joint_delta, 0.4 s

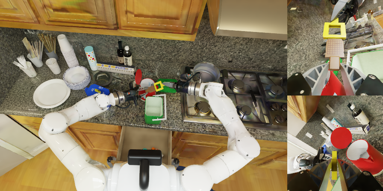R joints -3 -27 6 -81 118 46 29, 560 -111 253, 37 89 -27, 53 -45 -72, 10. L joints -23 -42 47 -94 -74 -30 -14, 548 -4 181, 43 -89 -16, -85 -33 -42, 19. Camera -104 6 1113, 55 1 -83, 3 -100 1

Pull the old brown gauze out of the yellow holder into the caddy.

R500500500500500500500490 L503506504505504495495481
